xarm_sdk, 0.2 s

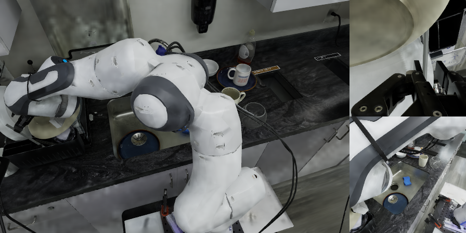R 451 586 222, 3 70 -71, -95 24 19, 26. Camera -179 170 868, 62 -17 -76, -26 -97 0
arm.set_servo_cartesian([450.5, 585.6, 222.5, 164.9, 42.4, -114.5])
arm.set_gripper_position(255)

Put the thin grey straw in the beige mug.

arm.set_servo_cartesian([452.3, 589.5, 222.5, 165.1, 42.7, -114.1])
arm.set_gripper_position(256)
